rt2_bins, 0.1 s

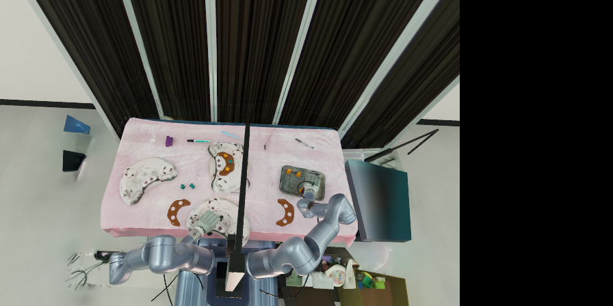R 440 -396 45, 12 36 -93, 94 -34 0, 35, tips -21 92 122, -37 124 139, -40 79 98, -50 82 79, -68 78 74. L 206 78 40, -3 -27 -96, 81 -56 14, 70, tips -8 78 130, 5 139 142, 15 78 86, 28 81 72, 46 79 68. Camera -146 24 1382, 51 0 -86, 4 -100 3

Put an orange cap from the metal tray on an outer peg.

0 128 128 125 128 128 128 171 128 128 128 128 128 128 128 128 128 128 128 128 128 128 128 128 128 128 128 128 128 135 128 128 128 128 128 128 128 128 128 128 128 128 128 128 128
